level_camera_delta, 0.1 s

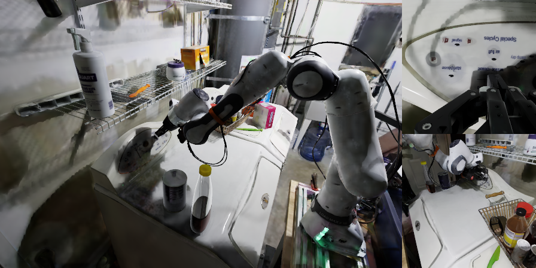R -189 513 806, -60 75 28, -42 1 -91, 0. Camera 619, 3 52 85, 100 -5 0

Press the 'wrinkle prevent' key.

R535490497500502501499
